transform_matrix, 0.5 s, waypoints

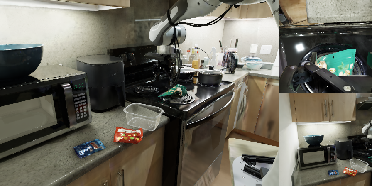R 503 -452 174, 0 3 -100, 92 -40 -1, 88. Camera 254 519 475, 36 -87 -34, -93 -38 0
matrix: 0.402 0.915 -0.001 0.503 0.915 -0.402 0.030 -0.452 0.027 -0.013 -1.000 0.174; gripper: 0.088

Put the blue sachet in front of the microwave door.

matrix: 0.441 0.897 0.000 0.567 0.897 -0.441 0.007 -0.256 0.007 -0.003 -1.000 0.154
